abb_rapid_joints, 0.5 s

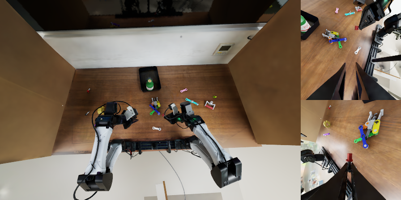R joints 16 57 31 -35 -37 8, 191 -85 139, 21 69 -69, 41 -71 -58, 8. L joints -1 57 49 -67 44 52, 173 125 202, 15 -70 -70, -88 -42 23, 22. Camera 28 26 910, 37 0 -93, -4 -100 -1
T_ROB_R: MoveAbsJ [15.7,56.7,31.4,-35.2,-37.3,7.8], vmax, fine, tool0;
T_ROB_R: g_MoveTo 7.9;
T_ROB_L: MoveAbsJ [-1.3,56.7,48.7,-67.1,44.3,52.0], vmax, fine, tool0;
T_ROB_L: g_MoveTo 22.1;

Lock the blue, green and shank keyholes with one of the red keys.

T_ROB_R: MoveAbsJ [23.1,65.0,30.2,-19.9,-46.2,-6.0], vmax, fine, tool0;
T_ROB_R: g_MoveTo 0.0;
T_ROB_L: g_MoveTo 22.6;
